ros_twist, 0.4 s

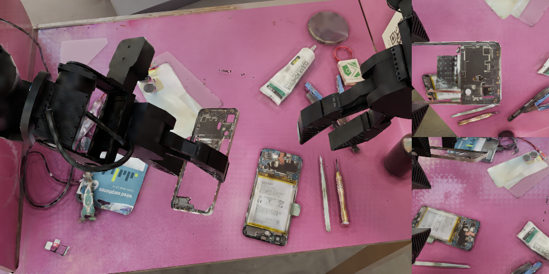R 405 -151 186, 2 45 -89, -8 -89 -45, 51. L 398 15 123, -12 -54 -83, -39 -75 54, 76. Camera 154 41 773, 42 -5 -91, -13 -99 0

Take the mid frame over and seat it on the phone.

right_twist: {linear: {x: 0.014, y: 0.033, z: 0.030}, angular: {x: 0.35, y: -0.03, z: 0.01}}
right_gripper: {position: 0.058}
left_twist: {linear: {x: 0.001, y: -0.009, z: 0.047}, angular: {x: -0.30, y: 0.10, z: 0.10}}
left_gripper: {position: 0.063}
